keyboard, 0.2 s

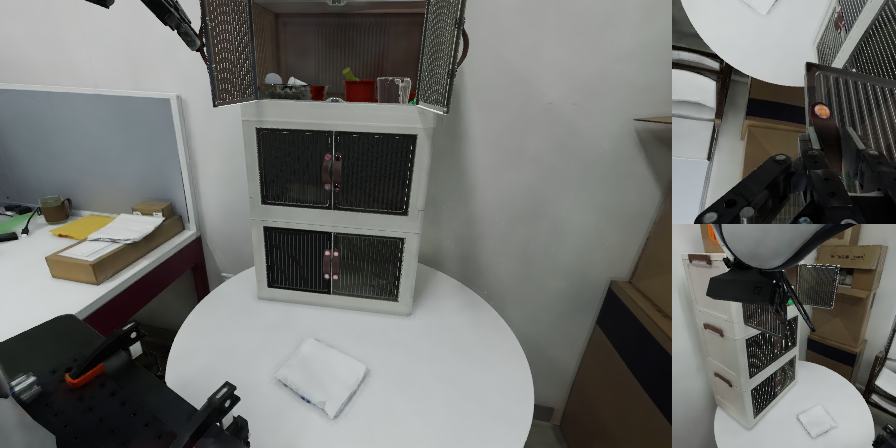R -249 -59 661, 62 78 3, -5 1 100, 22. Camera 624, 1 40 92, 100 -2 0

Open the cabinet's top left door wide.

> x22
